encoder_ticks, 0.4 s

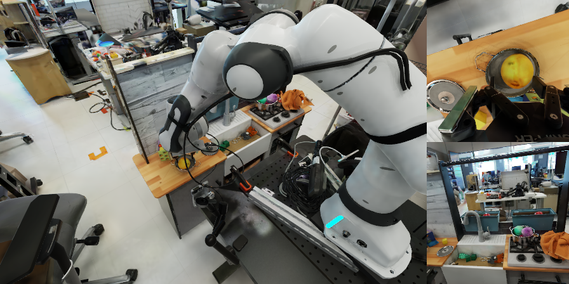R joints 34 59 -12 -98 21 158 23, 595 235 45, 5 0 -100, 24 97 1, 70. Camera -15 472 781, 60 -40 -70, -56 -83 -1
2434,2717,1915,934,2288,3849,2306,70

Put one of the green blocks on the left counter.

2438,2649,1910,878,2283,3849,2283,70
